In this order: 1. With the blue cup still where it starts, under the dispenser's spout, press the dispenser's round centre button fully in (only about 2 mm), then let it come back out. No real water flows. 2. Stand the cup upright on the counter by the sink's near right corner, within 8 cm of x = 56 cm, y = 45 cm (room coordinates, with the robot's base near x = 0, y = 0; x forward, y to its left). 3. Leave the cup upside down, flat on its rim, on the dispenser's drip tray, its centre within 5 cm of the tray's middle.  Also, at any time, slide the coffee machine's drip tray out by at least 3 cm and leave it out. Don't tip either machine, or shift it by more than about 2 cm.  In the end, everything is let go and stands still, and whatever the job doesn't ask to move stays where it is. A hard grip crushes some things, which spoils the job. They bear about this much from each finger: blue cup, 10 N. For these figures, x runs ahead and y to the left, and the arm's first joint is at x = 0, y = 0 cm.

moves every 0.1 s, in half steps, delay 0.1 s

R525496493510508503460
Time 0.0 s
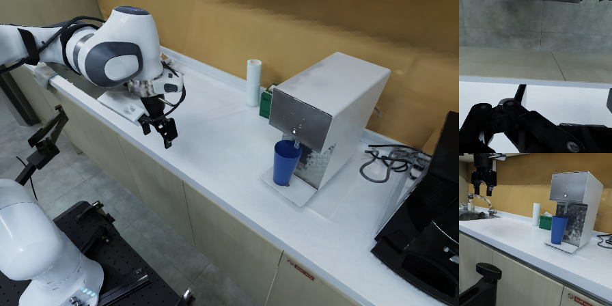C545 R447627387497600497421499561083e372542299

R553494487523516508460
R594488477542530514460
R626486470558538518460
R643484466566544522460
R651484465571546523460
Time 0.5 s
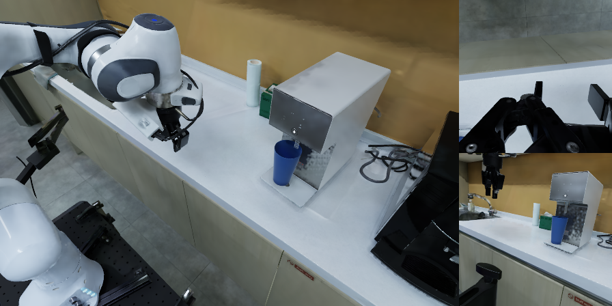C545 R460626383491598518432481571045e374542297

R652482469573548523460
R656480473572548521469
R660478472570548521479
R662478474568548519489
R666478476568548519500
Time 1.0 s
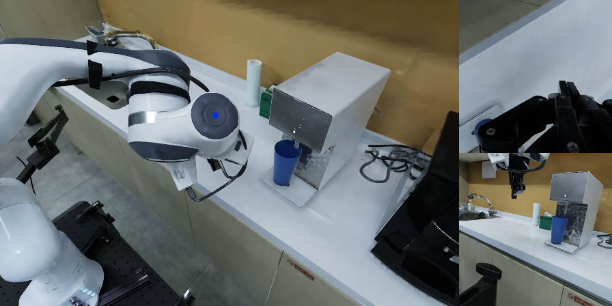C545 R485622375490576564463437569001e383541297

R668478475566548520500
R670478471566546522500
R674478469564546520500
R681482480556540517500
R684490494545536512500
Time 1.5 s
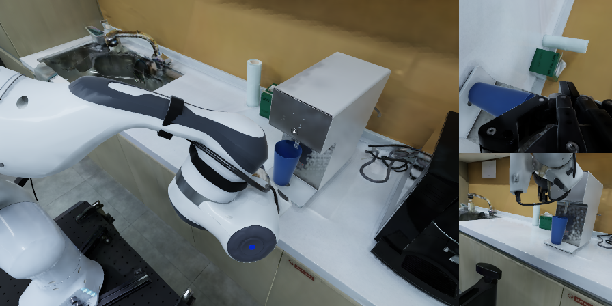C545 R513617368507537593496407537000e401540307

R665502522527522505500
R643514544510512503500
R598518539
R561510526
R533500509
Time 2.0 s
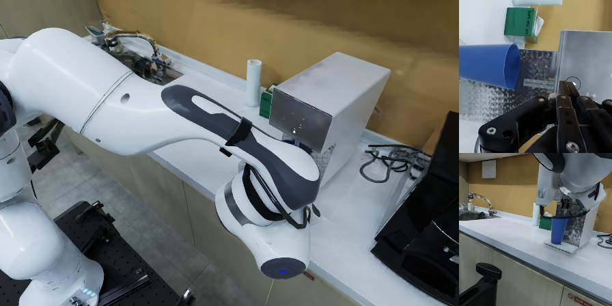C545 R536617372519522596504402521000e420546329

R520488498
R514484495
R512484497
R510488499
R506496503
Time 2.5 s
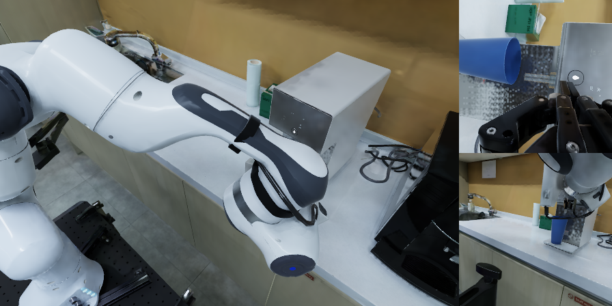C545 R539617372519522596504402522000e423547332

R504500504
R502504504
hold
hold
hold
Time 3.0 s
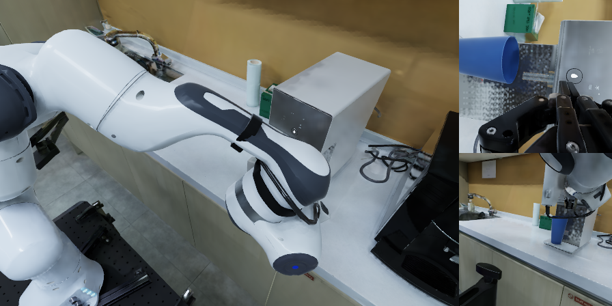C545 R540617372519522596504402521000e423548332

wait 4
R494498521
R490496541
R489494553
R490494559
R495494547
R497492532
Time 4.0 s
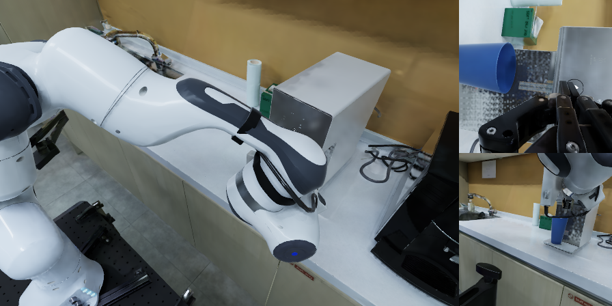C545 R539617379517521596504402521000e423548333

R502492520
R505492514
R508494515
R510496517
R512498517
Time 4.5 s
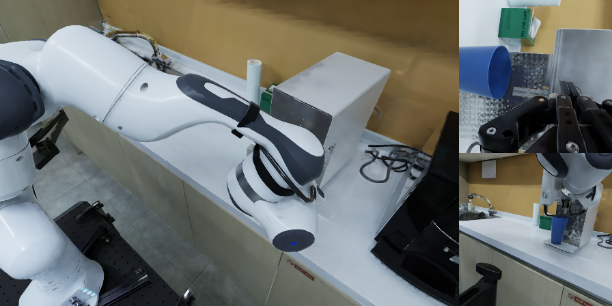C545 R539616383518521596504402520000e423548334

R514500517
R511502513
R511506509
R509506507
R509506505
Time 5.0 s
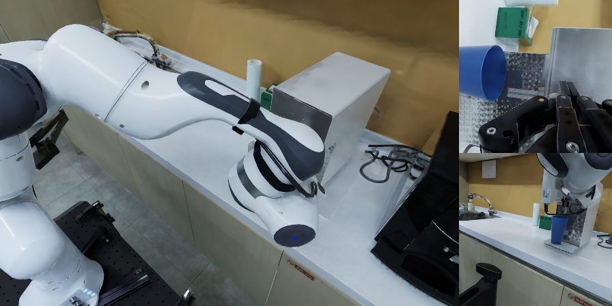C545 R540615385518520596504402520000e423548334

R509506505
R509506505
R509506505
R509506505
R509506505
R509506505
R509506505
R509506505
R509506505
R488508485499506512500
R466510465502508524500
R457532454507514548540
R444552445513516567540
R456576458516516581540
R471594475519516587540
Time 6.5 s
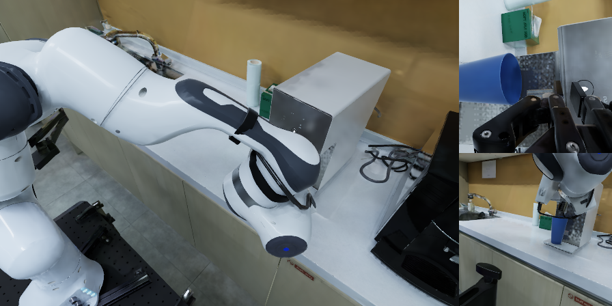C545 R538621380520522595529405515017e423548334

R485604493521516588540
R502612504521516590540
R511616507521516592540
R515616505521516592534
R520612504521518592524
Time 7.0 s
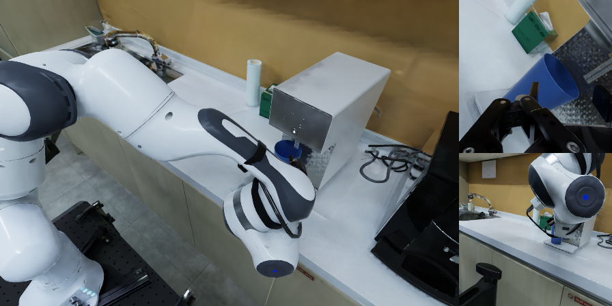C545 R537640379520522595576435499063e431554338

R524610504521518590515
R528612517521516588506
R529614531520514584500
R528596556516510563500
R527578574512504541500
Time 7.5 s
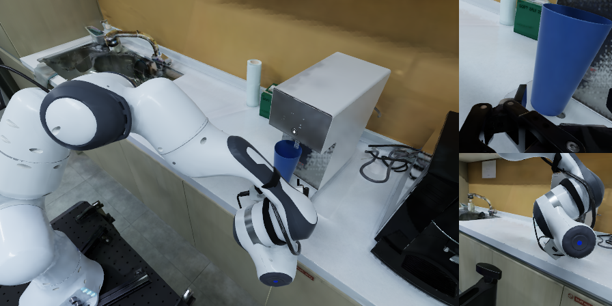C545 R541661382521522595597486482083e442565344

R520546558506502522500
R515520533503500510500
R511504507
R507494493
R505492491
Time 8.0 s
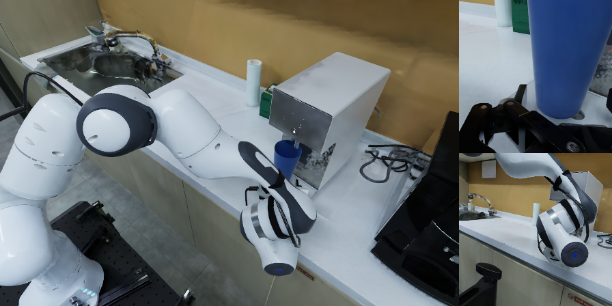C545 R544670391519521596598500481083e447573348

R503494492
R501494494
R500496498
R498496500
R496496500
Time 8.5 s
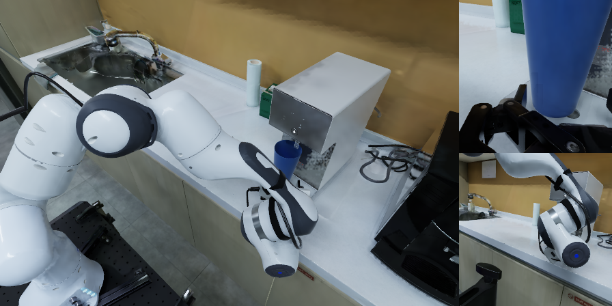C545 R545670390519521596598500480083e448573347

R496496500
R496498500
R496498500
R496498500
R496498500
R496498500
R496498500
R496500500
R496500500
R496502500
R496502500
R497504514
R501508528
R504510540
R509512547
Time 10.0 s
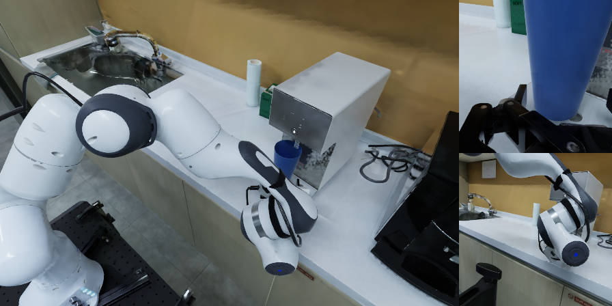C545 R544670392519521596598500481083e447573348

R515510551
R519510552
R522508538
R520508524
R519508510
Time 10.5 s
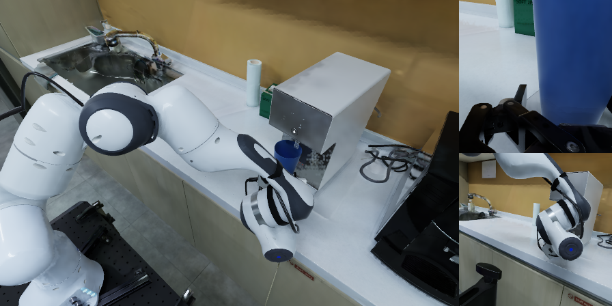C545 R543671400517522596598500482083e447573349

R520508504
R520508504
R517510504
R513512505
R506510503
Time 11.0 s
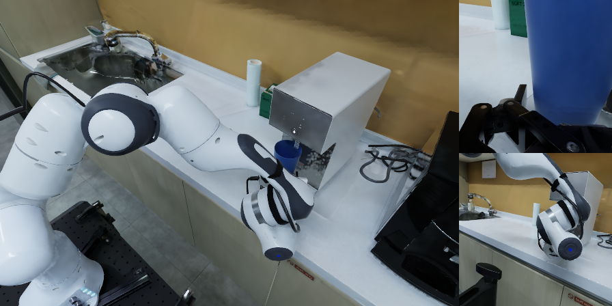C545 R545671400519521596598500480083e447574350

R502504502
hold
R498496500
R498496498
R498496498
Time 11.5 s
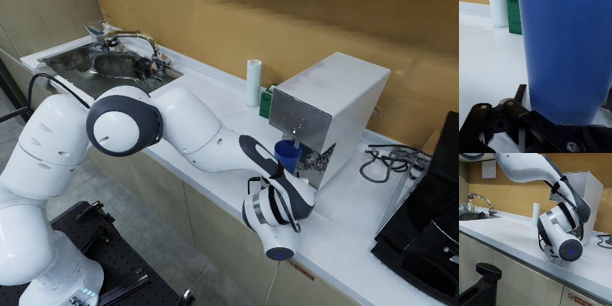C545 R546672401519521596598500480083e448575351

R498496498
R496496498
R496496498
R496496498
R496498498
R494480501510500499494
R490464503518500496494
R488450501526500495500
R488444497529502493500
R489442495527502493500
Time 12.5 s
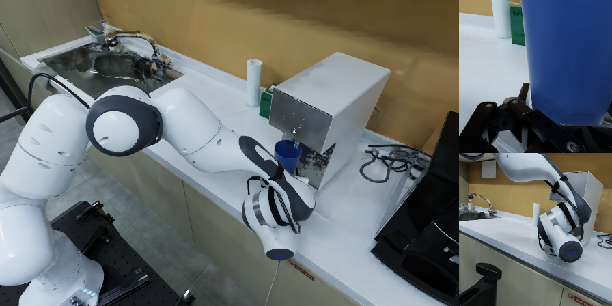C545 R546668402518514597598501482076e448575350

R489442495527504491500
R492446497519504492500
R494450497513504493500
R496452496507504493500
R498450496505504493500
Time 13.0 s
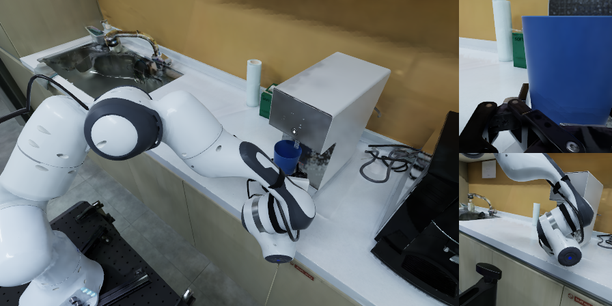C545 R545660402518502598598502482076e448574348

R495462494504502496500
R493474495
R493486493
R491492493
R491494493
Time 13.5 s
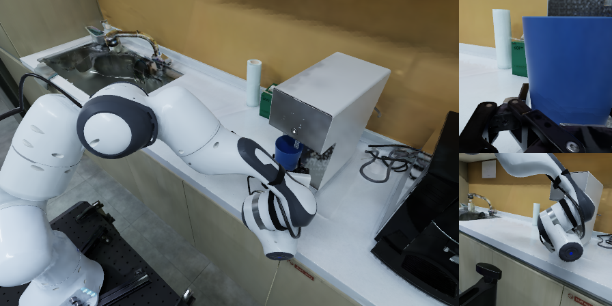C545 R546656402519500598598500481076e447572347

R491494495
R493494495
R494496497
R496498498
hold
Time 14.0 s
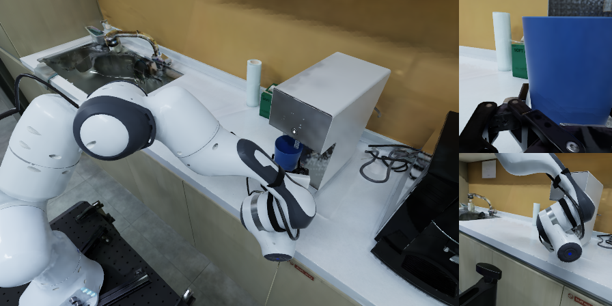C545 R545655401519500598598501481076e447571346

hold
R500504502
R500504500
R502504500
hold
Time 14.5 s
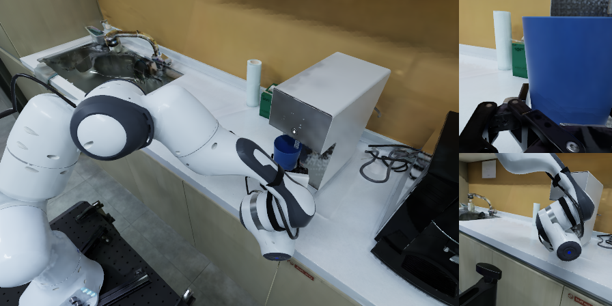C545 R545654402519500598598500481076e446570345

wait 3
R478502484
R455502468
R413500450
R380490439502498500500
R352476462504492500500
R338466490506488499500
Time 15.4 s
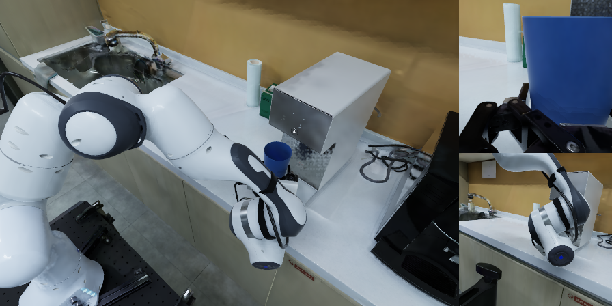C545 R534658396518503598598500482076e444566343

R336460530506484499500
R339460558506482499500
R343464580506480499500
R350470587504482500500
R356480586502484500500
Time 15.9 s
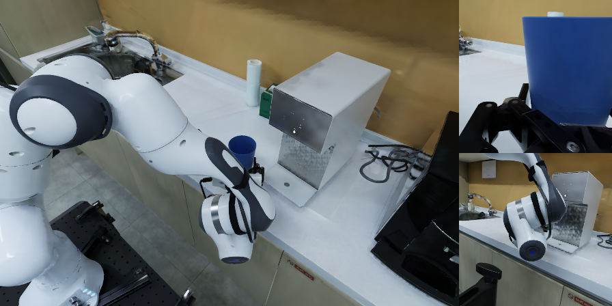C545 R506654403506500600600500494076e434556340

R360484586500486500500
R363486584500486500500
R365486583500488500500
R372486585500490500500
R374486587502494500500
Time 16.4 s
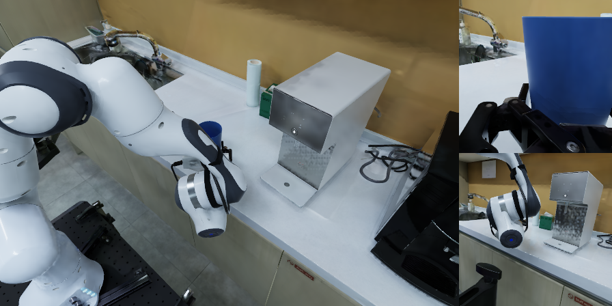C545 R479654420492501600600500508076e424550341

R376486588502494500500
R378488588502496500500
R380490590500496500500
R380492590500498502500
R382494592502498502500
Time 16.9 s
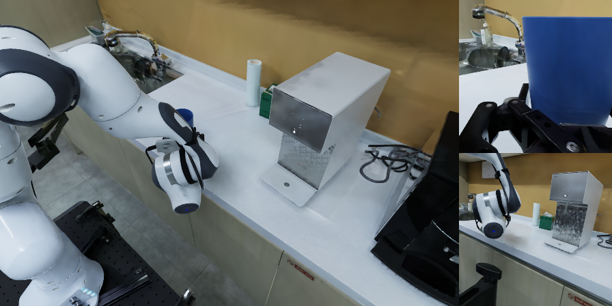C545 R453654437484501599599499516076e416547343

R382494592502498502500
R384498592
R387500593500500500500
R387500595500500500500
R387500597
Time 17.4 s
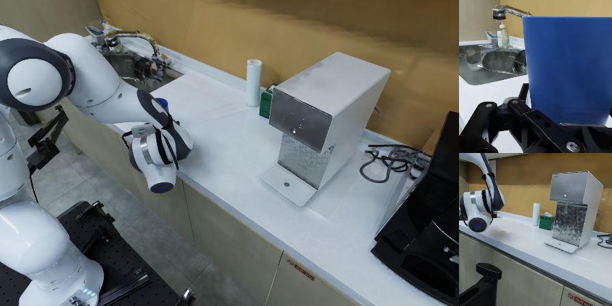C545 R428654454479500598598499521076e409547348

R392500603500500502500
R392504607
R392508611500500502500
R393516615
R393520617500500502500
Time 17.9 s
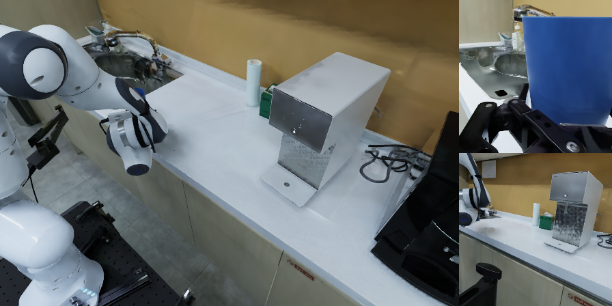C545 R404653470475501597597499525076e402548353

R393522619
R414534605500502504500
R433544591
R464560568
R489572551500506502500
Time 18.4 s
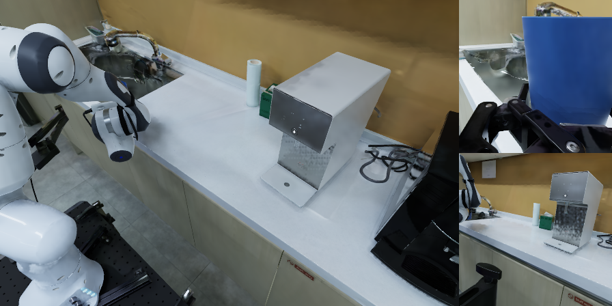C545 R383656485472500596596499528076e399552362

R504560538500506502500e522548556
R511540531502508502500e520536540
R513518527504508504500
R516506523504508504500
R516502521504506504500
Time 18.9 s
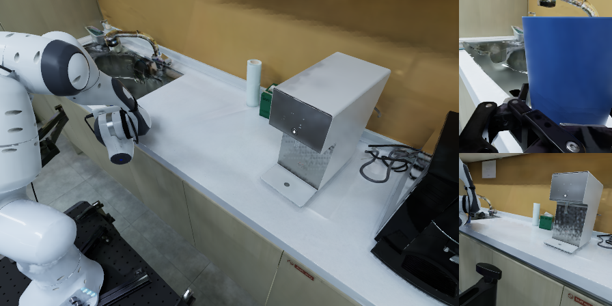C545 R381664488472502596596498529076e400558369

R516502519504506504500
R512504517502506504500
R509506511502504504500
R503504506
hold
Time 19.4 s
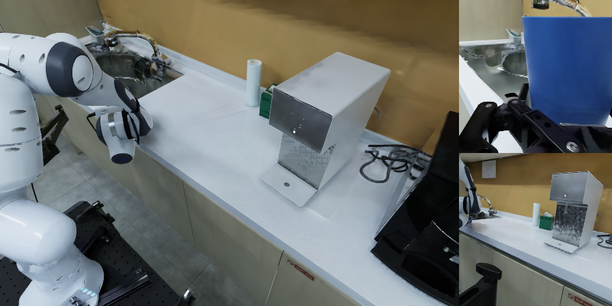C545 R383664490474500597597500526076e401559370

hold
hold
R500496498
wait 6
R500504498
R500512498
R500520498
R500528498
R500526498
R500522500e515514511
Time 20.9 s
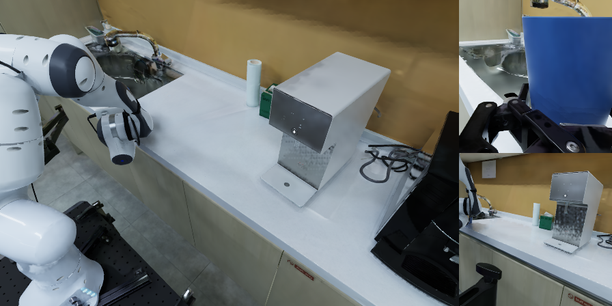C545 R383665491474500597597500526076e402560372

R500516500500500500507e513512509
R500512502500500500507
R500510502500500500505
R498510502
R498510502
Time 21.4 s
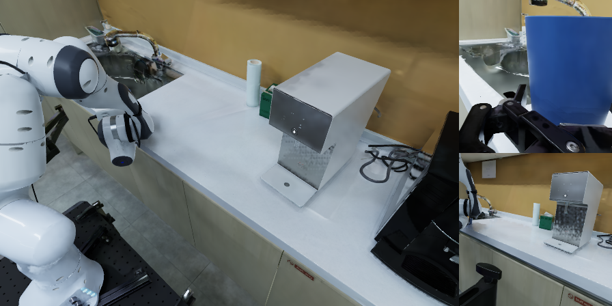C545 R383667490475500597597500525083e403561372

R498508502
R498504504
hold
hold
hold
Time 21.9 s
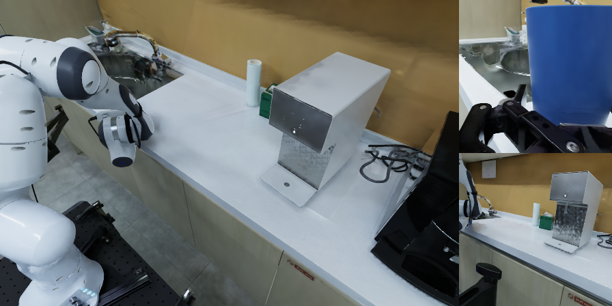C545 R383668491475500597597500525083e403562373

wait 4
R500510498
R500522498
R500532496
R500540498
R500532500e522524518
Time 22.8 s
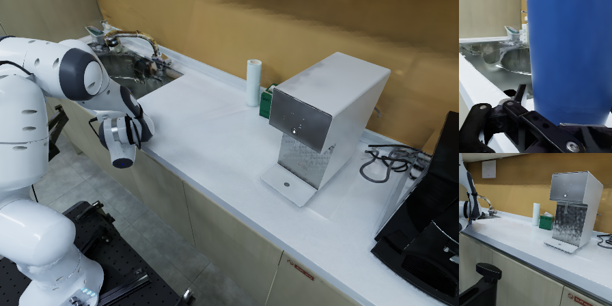C545 R382670490475500597597500525083e404563374

R502520502e519518512
R502510504
R502502504
hold
hold
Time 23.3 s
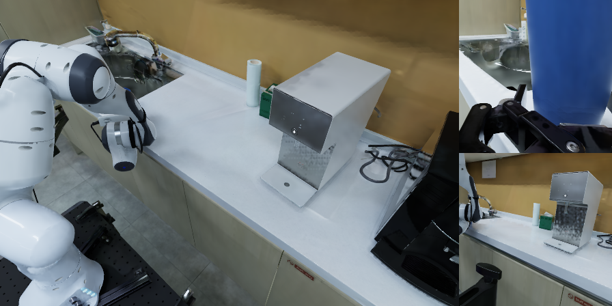C545 R383673490475500597597500525083e406566376

hold
hold
hold
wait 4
R500500500500500500488
R500500500500500500488
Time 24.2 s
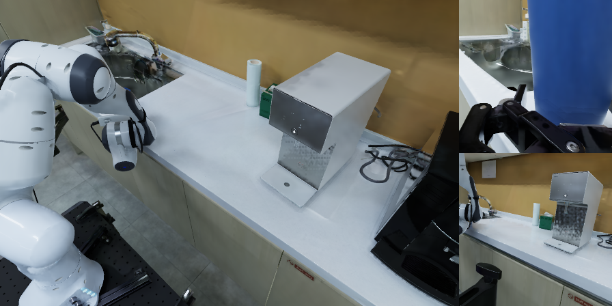C545 R383673491475500597597500525081e406566376

R500500500500500500491
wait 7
R500484500
R500466500
R500448500
R500434498
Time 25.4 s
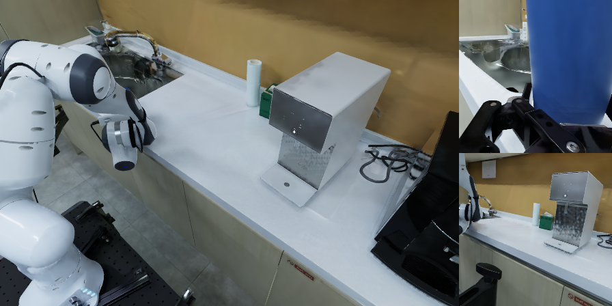C545 R383672491474499597597500526071e406566376

R501444494
R501460490e497466466
R502478484494500503500e501474474
R502488482494500505500
R502494482494500503500
